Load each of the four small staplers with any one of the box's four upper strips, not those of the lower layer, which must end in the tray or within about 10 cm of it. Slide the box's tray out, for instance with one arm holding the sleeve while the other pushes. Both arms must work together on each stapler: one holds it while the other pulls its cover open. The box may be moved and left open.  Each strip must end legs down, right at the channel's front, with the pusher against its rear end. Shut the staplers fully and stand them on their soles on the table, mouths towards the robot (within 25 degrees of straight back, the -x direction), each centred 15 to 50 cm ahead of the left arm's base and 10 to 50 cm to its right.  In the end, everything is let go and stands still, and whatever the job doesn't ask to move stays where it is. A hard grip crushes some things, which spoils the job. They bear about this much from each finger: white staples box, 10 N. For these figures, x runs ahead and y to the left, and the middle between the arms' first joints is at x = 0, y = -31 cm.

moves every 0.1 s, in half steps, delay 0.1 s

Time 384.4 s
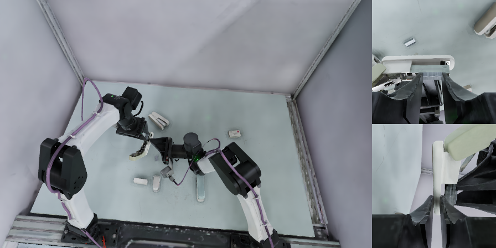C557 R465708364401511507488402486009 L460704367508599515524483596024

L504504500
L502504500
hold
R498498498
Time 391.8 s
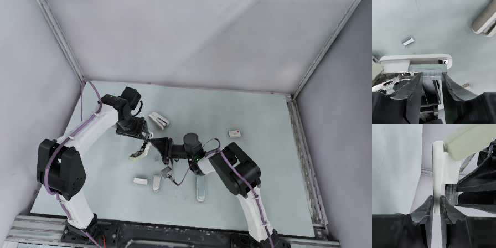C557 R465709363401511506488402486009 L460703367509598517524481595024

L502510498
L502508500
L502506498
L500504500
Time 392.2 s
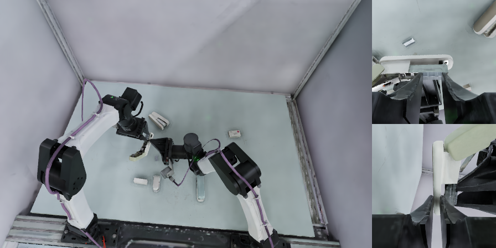C557 R465709363401511507488402487009 L461704367509598516524482595024

R498496500
R498496502
R498494502
R498494502
R498494500
R498494500 L500496496498500500490
R498494502 L498492494
R498494502 L498486494
R498494502 L498480494
R498494502 L496480498
R498494502 L492480502
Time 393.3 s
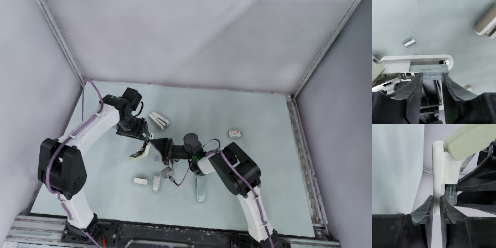C557 R465709363401512507488402487009 L461704367509598515524483596024

L494482502
L494484502
L496484502
L494484502
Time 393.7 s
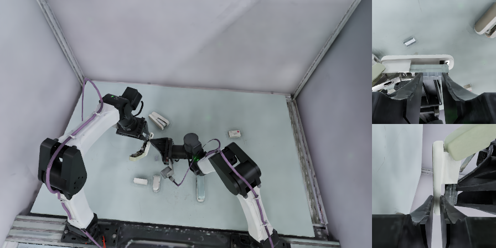C557 R465709363401511507488402486009 L460704367509599515524483596024

L494484502
L496486502
R502506498 L496490500
R502508496 L496494500
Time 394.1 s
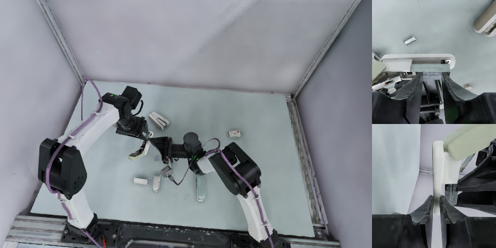C557 R465707364401510507489402485009 L461703367509599515524483596024

R502510496 L496496502
R502510496 L498496504
R504510498 L498496504
R504510498 L498496504
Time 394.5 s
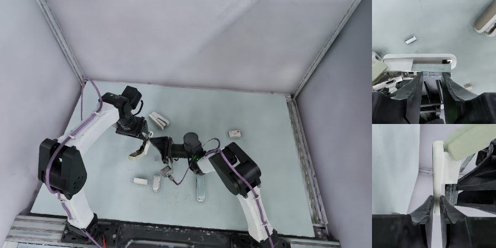C557 R465707364401510507489402485009 L460703366508599515525484596024

R502510496 L498498502
R502510494
R502510496
R502510498
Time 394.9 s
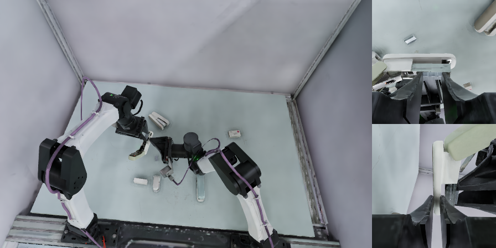C557 R465707364401510507489402485009 L460702366509599515525484596024

R502510496
R502508496
R502508498
hold
hold
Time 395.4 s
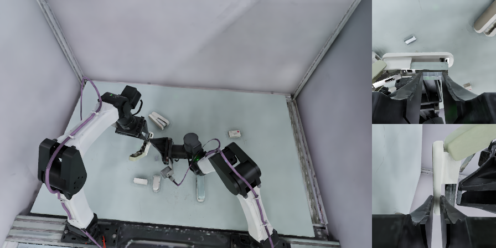C557 R465708364401511507488402486009 L460702367509599515525484596024

hold
L500500502502502500490
L498500504504502500490
L498504504
L500504504
L500508502
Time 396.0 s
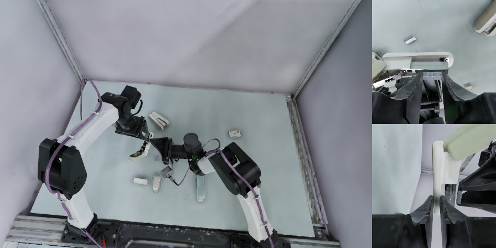C557 R465708363401511507488402486009 L460702367509599515525483595024

L500508500
L500508498
L500506498
L500504500
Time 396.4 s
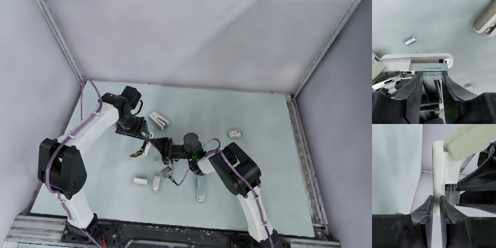C557 R465708363401511506488402486009 L460703367509598515525483595024

hold
hold
hold
hold
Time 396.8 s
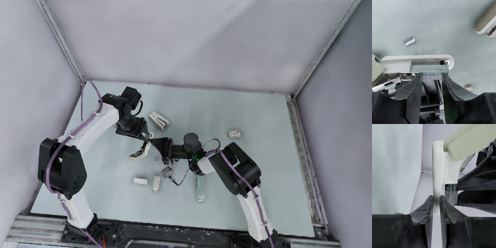C557 R465709363401511506488402486009 L460704367509598515525483595024

hold
hold
hold
hold
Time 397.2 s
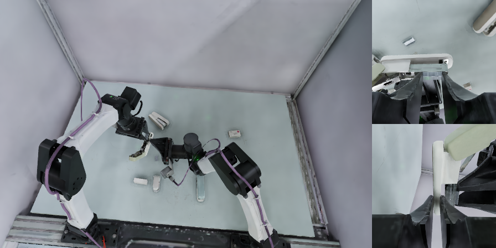C557 R465709363401511506488402486009 L460703367509598516525482595024

hold
L504502498498498500490
L506502496
L508500496
L510502495
L510502495
L508502498
L508504498
L508506498
L508506498
L506508500
L506510498
L506510498
L506510498
L506506500
L506504500
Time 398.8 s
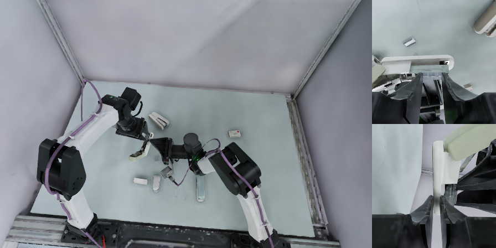C557 R465709363401511506488402486009 L460704367509598516525482595024

L506504500
L506504500
L506504500
L506504500
L504504498
L504504498
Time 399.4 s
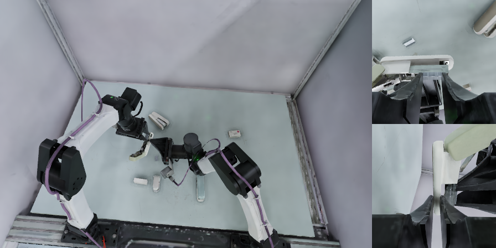C557 R465709363401511506488402486009 L460704367509598516524482595024

L504504498
L504504498
L504504498
L504504498
L504504498
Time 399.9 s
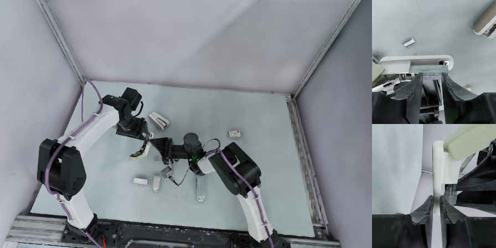C557 R465709364401511506488402486009 L460704367508598517524482595024

L502504498
L502504498
L502504498
L502504498
L502504498
L502504498
L502504498
L502504498
L500498494496502500490
L500494492
L500490492
L500484494
L498482498
L494482500
L494482500
L496484500
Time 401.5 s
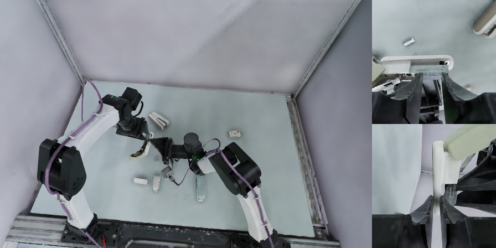C557 R465708364401511506488402486009 L460704367508598516524482595024

L496486500
L496486502
L496486502
L496486502
L496486502
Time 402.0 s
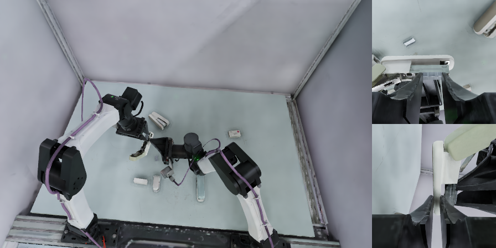C557 R465708364401511506489402486009 L460704367508598516524483596024

L496488502
R500504500 L498492502
R502508498 L498496502
R502510498 L494498504
